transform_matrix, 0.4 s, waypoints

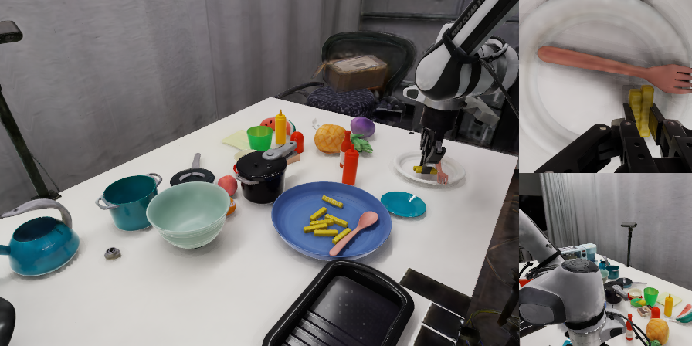R 467 -258 36, -1 1 -100, -49 87 1, 19. Camera 295 572 492, 57 -63 -53, -76 -65 -4
matrix: -0.871 -0.491 -0.005 0.467 -0.491 0.871 0.006 -0.258 0.001 0.008 -1.000 0.036; gripper: 0.019

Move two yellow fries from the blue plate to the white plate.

matrix: -0.872 -0.490 0.000 0.476 -0.490 0.872 -0.004 -0.265 0.001 -0.003 -1.000 0.026; gripper: 0.000
